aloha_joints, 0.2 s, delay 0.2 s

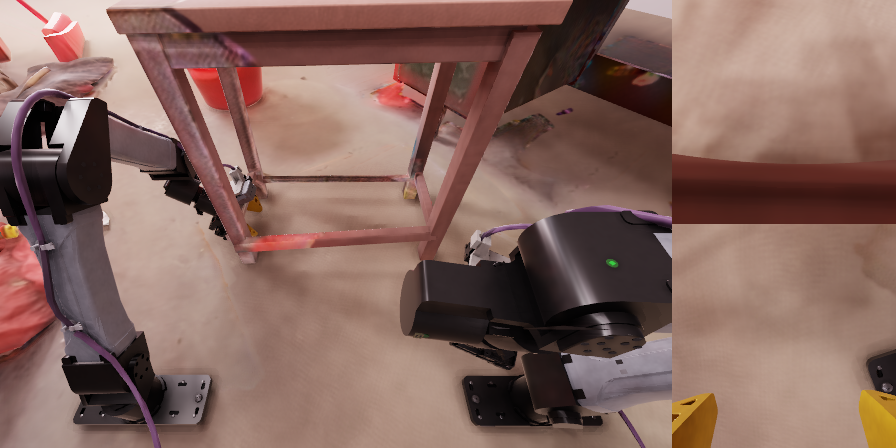R joints 84 62 55 -79 20 106, 73 -153 154, 34 4 -94, -36 -92 -17, 69. L joints 2 122 75 -45 51 92, 367 194 25, 0 -78 -62, -100 -2 3, 70. Camera -87 0 563, 63 0 -77, 0 -100 0
[0.034, 2.133, 1.306, -0.792, 0.897, 1.598, 0.75, 1.463, 1.084, 0.966, -1.378, 0.346, 1.853, 0.75]

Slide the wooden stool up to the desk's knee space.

[-0.160, 1.962, 1.087, -0.429, 0.931, 1.274, 0.75, 1.463, 1.084, 0.966, -1.378, 0.346, 1.853, 0.75]
